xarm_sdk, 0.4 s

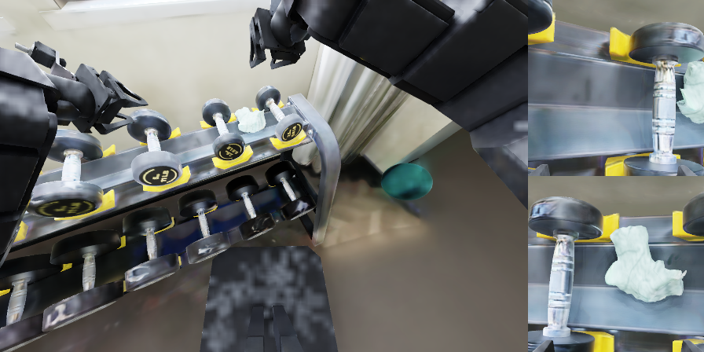R 642 18 268, 47 43 -77, 43 -88 -23, 57. L 526 318 220, 69 -19 -70, 32 -78 53, 57. Base. Camera 215 25 438, 51 -2 -86, -2 -100 1
right.set_servo_cartesian([642.1, 17.8, 267.6, -163.5, -36.4, 16.0])
right.set_gripper_position(483)
left.set_servo_cartesian([526.0, 318.1, 219.6, 142.8, -28.5, 42.2])
left.set_gripper_position(483)
base.move(0.0, 0.0, 0.0)

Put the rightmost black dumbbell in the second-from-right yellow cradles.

right.set_servo_cartesian([644.0, 6.9, 281.2, -164.3, -38.1, 15.9])
right.set_gripper_position(489)
left.set_servo_cartesian([525.9, 317.9, 219.6, 142.8, -28.5, 42.1])
left.set_gripper_position(490)
